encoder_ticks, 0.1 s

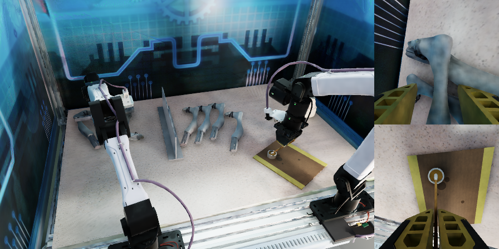R joints 22 81 56 -59 0 0, 232 -213 96, 8 3 -100, 39 -92 0, 3. L joints 10 157 144 -47 28 88, 632 341 46, 52 -38 -77, -85 -18 -49, 52. Camera -428 303 751, 77 -20 -60, -24 -97 1
2297,2975,2686,1372,2052,2043,3,2163,3830,3686,1515,2366,3054,52

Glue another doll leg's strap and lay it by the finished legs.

2294,2982,2687,1372,2050,2048,0,2166,3835,3682,1524,2362,3055,52
